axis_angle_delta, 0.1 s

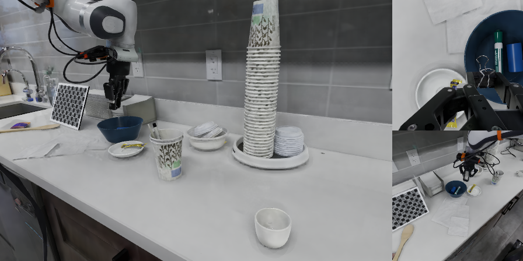R 660 196 155, -11 25 -96, 90 44 1, 31. Camera 138 -575 349, 74 59 -33, 60 -79 -5

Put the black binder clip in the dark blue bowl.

position: 2.4 5.2 -4.6; rotation: -0.79 0.11 -0.61 0.9; gripper: 0.0
